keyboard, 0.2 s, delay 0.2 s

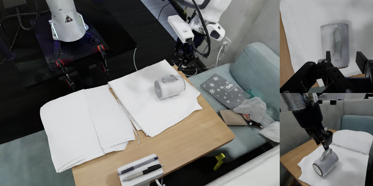R 158 536 566, -30 95 -10, -27 2 96, 49. Camera 717, 0 79 61, 100 0 0

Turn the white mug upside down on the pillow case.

-
